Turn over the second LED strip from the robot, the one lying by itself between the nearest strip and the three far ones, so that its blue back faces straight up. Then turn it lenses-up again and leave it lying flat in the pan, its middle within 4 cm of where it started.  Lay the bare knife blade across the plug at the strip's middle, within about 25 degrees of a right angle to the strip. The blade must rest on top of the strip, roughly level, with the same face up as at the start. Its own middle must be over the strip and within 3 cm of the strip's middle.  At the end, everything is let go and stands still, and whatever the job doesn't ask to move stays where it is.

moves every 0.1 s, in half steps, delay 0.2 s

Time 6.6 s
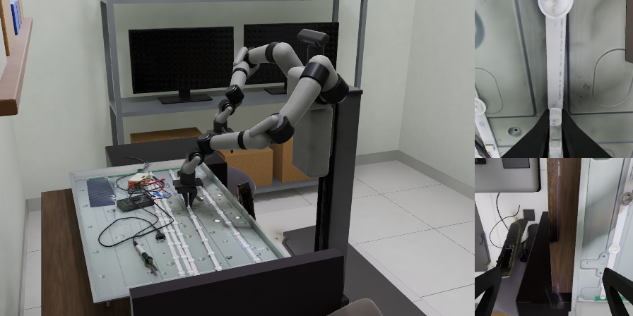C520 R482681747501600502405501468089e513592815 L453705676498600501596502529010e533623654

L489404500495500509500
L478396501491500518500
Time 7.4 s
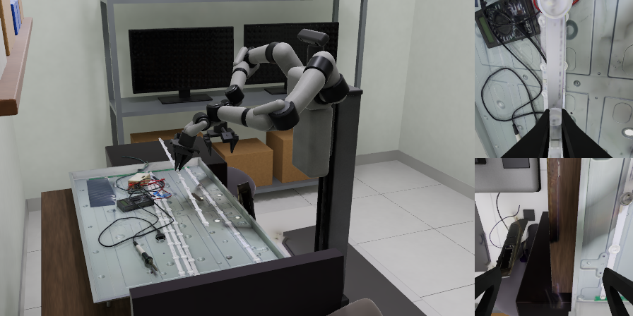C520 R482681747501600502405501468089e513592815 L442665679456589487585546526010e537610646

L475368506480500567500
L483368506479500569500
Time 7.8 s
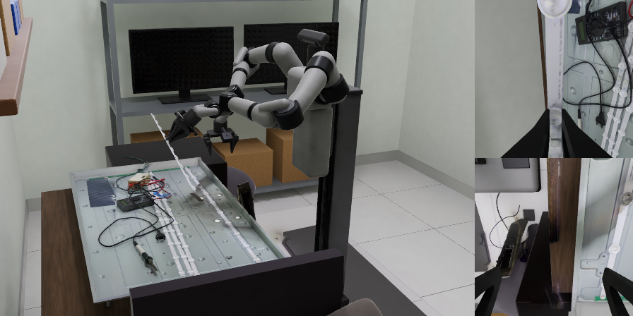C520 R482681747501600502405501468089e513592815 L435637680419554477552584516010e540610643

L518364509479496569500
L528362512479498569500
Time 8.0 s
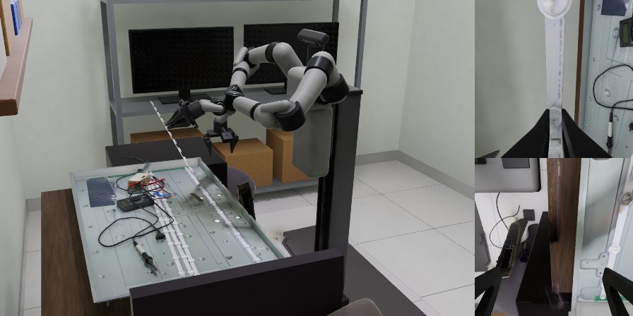C520 R482681747501600502405501468089e513592815 L436625680409533473531595510010e541611643

L541364511477496568500
L550362508477494570500
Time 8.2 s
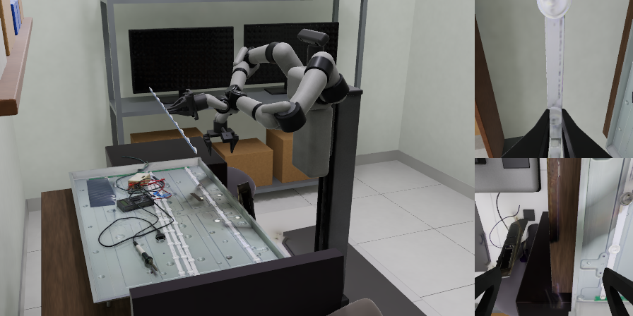C520 R482681747501600502405501468089e513592815 L438611682404507471506600503010e541612642

L565364513476494572500
L576364515473492573500
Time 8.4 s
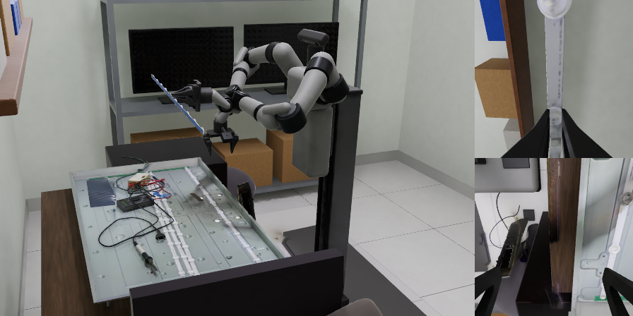C520 R482681747501600502405501468089e513592815 L443597682407480469481598494010e542612642

L587374517471488573500
L597374520471486575500
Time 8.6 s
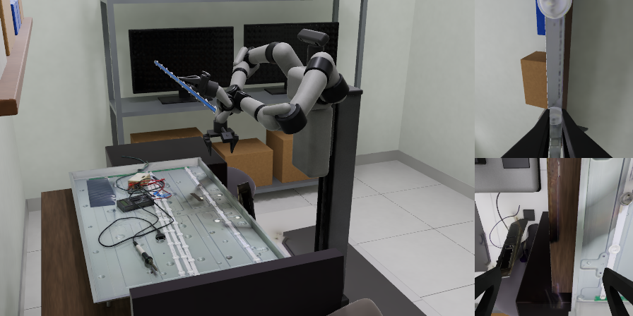C520 R482681747501600502405501468089e513592815 L451583683416454470457589484010e542613642

L605382527466484577500e492498505
L613386535463482578500e492494505
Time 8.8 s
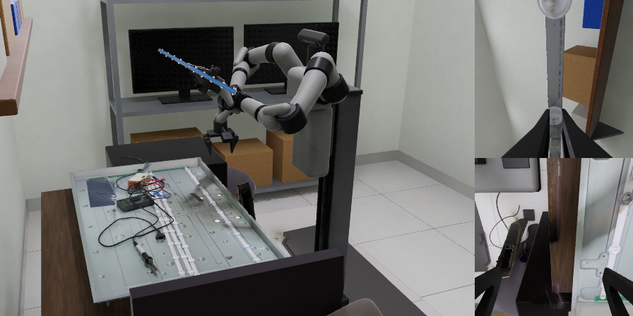C520 R482681747501600502405501468089e513592815 L460572684433432472437573473010e541612643

L607412533464480570500
L597432531466480564500
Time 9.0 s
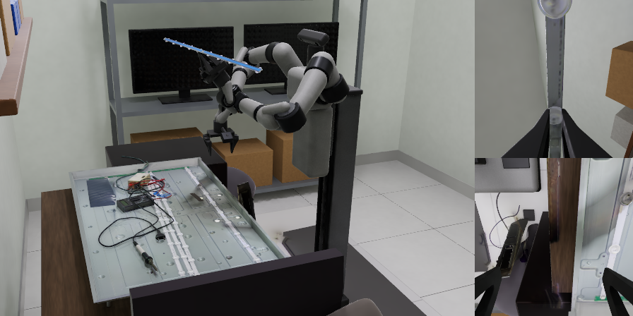C520 R482681747501600502405501468089e513592815 L473560688457412480422548460010e541611643

L581448534468484554500
L561466526477486540500
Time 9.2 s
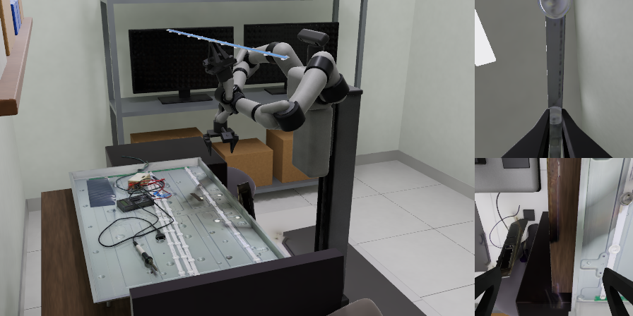C520 R482681747501600502405501468089e513592815 L482554692478403489417525450010e540610643

L538482518485490524500e497512501
L521486508493496512500
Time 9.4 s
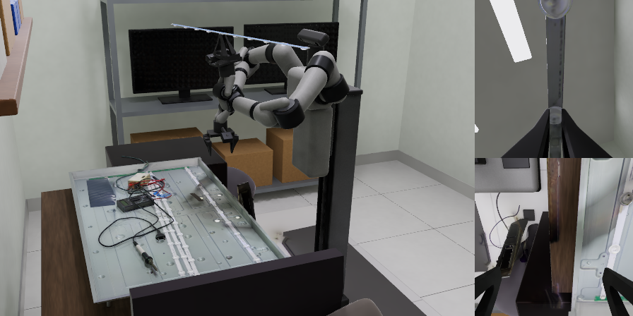C520 R482681747501600502405501468089e513592815 L489551695494400498417506444010e540609643

L502496501
hold
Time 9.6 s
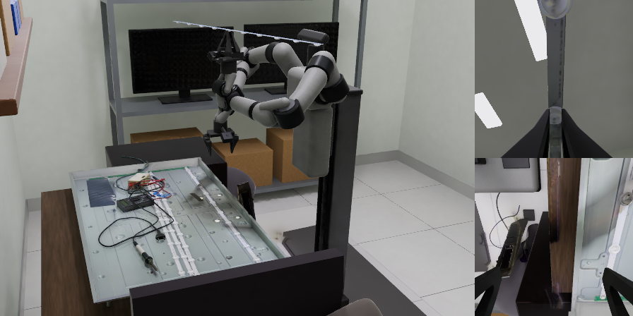C520 R482681747501600502405501468089e513592815 L491549696500400502419499442010e540609643

L502496501
L502496501
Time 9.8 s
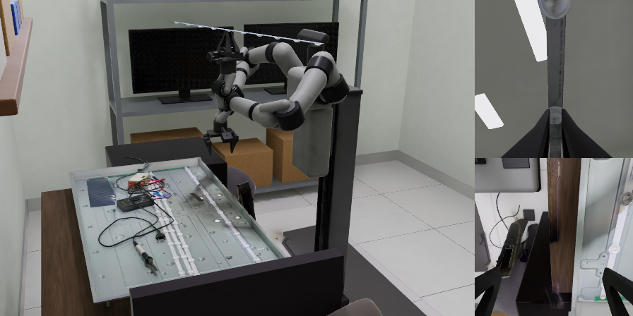C520 R482681747501600502405501468089e513592815 L491550695499400502419499442010e540610643

L502496501
L502496501
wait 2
L495502496503500497500
L491506495504502495500
L475510487512506483500e502546505
L460516481518510473500e504560508
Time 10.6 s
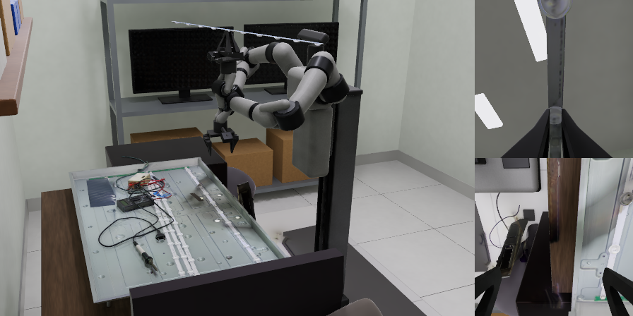C520 R482681747501600502405501468089e513592815 L490550695498400500418501442010e540611643

L436534470528514459500
L419546466531516450500
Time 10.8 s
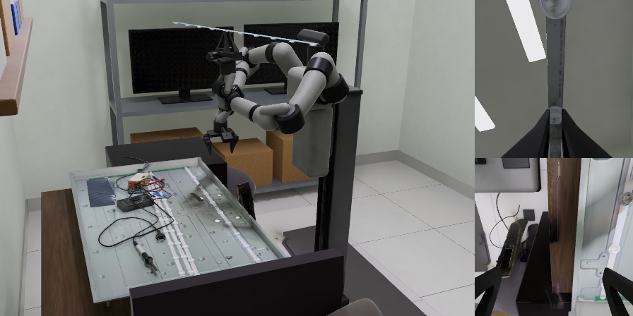C520 R482681747501600502405501468089e513592815 L488550694492400497417508445010e540614643

L402568466536520436500
L395586473536520430500e515560512
